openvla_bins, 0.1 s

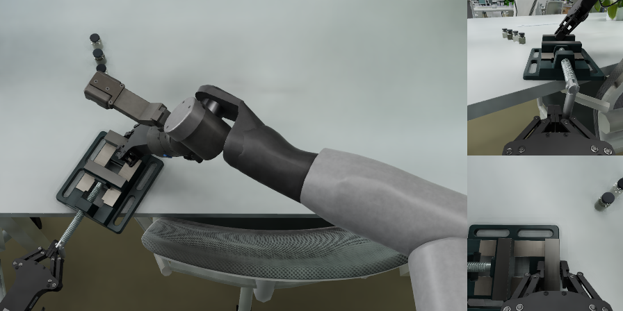R -190 -22 895, -56 4 83, 45 -83 34, 21. L -305 155 880, 46 -80 38, 89 43 -16, 0. Camera 867, 0 -38 -93

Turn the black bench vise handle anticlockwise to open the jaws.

129 127 128 128 128 128 50 138 133 125 128 128 128 0
